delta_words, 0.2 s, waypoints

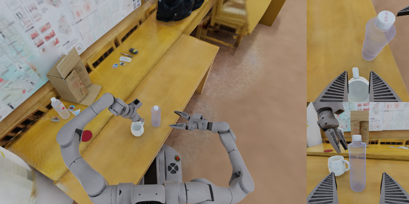R 129 1154 650, -91 22 35, 36 2 93, 109. L -101 1141 651, 29 91 30, 73 -1 -68, 52. Camera 1304, -1 82 57, 100 1 0

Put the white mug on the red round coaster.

R right 0 open 2 L left 32 down 1 away 5 tipnear 10 ccw 2 tipleft 13 close 3
